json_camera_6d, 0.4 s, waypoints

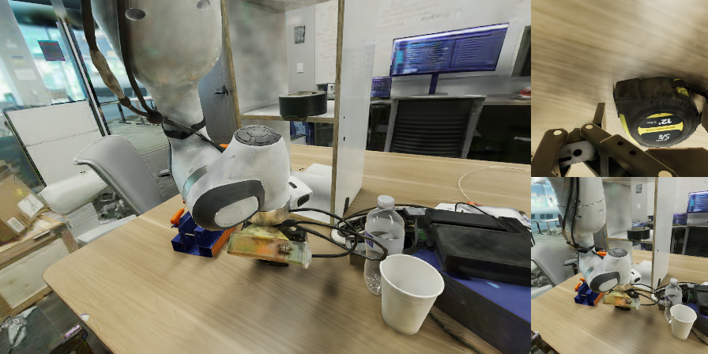R 28 190 573, 11 74 66, -97 -6 24, 88. Camera 427, -8 -91 -41
{"arm": {"position": [0.028, 0.190, 0.573], "rotation": [-0.219, 0.666, -0.713, -0.969, -0.064, 0.238], "gripper": 0.088}}

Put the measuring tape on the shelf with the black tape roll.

{"arm": {"position": [0.028, 0.190, 0.574], "rotation": [-0.223, 0.665, -0.713, -0.968, -0.066, 0.241], "gripper": 0.084}}
